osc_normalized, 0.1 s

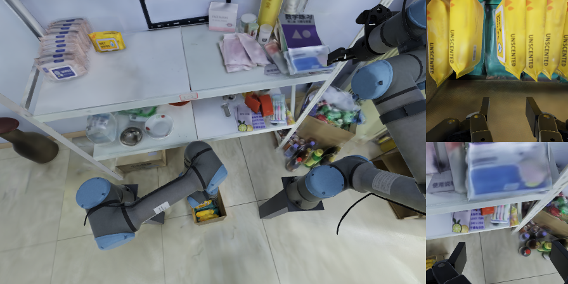R 378 -493 1180, 49 -1 -87, -1 -100 1, 87. L 99 -8 234, 0 0 -100, 97 26 0, 40. Camera -180 -3 1691, 45 -2 -89, -5 -100 0

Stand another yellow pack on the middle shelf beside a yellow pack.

[0.000, 0.000, 0.000, 0.000, 0.000, 0.000, -0.99, 0.029, 0.005, -0.161, -0.001, -0.001, 0.021, 0.09]
